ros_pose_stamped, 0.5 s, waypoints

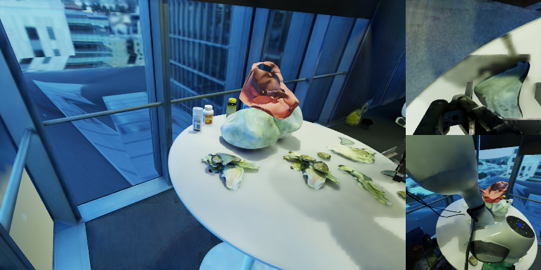R 398 -348 7, 0 0 -100, -19 98 0, 76. Camera 312 557 444, 73 -48 -48, -53 -85 5
pose: {position: {x: 0.3980, y: -0.3481, z: 0.0074}, orientation: {x: -0.098, y: 0.995, z: 0.001, w: 0.001}}
gripper: {position: 0.0760}

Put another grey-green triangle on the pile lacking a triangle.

pose: {position: {x: 0.4002, y: -0.3504, z: 0.0067}, orientation: {x: -0.098, y: 0.995, z: 0.001, w: 0.001}}
gripper: {position: 0.0753}
